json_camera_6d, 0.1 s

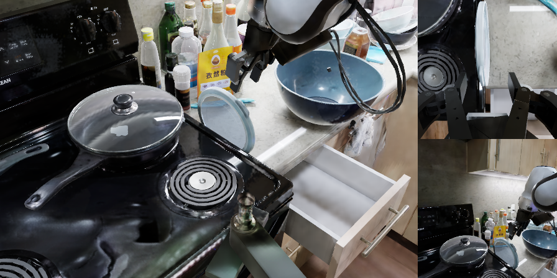R 78 -122 846, -20 61 76, 73 -42 53, 58. Camera 667, 0 -78 -63
{"arm": {"position": [0.078, -0.122, 0.846], "rotation": [-0.649, -0.665, 0.369, 0.735, -0.424, 0.529], "gripper": 0.058}}

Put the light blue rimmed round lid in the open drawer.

{"arm": {"position": [0.061, -0.119, 0.859], "rotation": [-0.661, -0.641, 0.391, 0.731, -0.429, 0.531], "gripper": 0.058}}
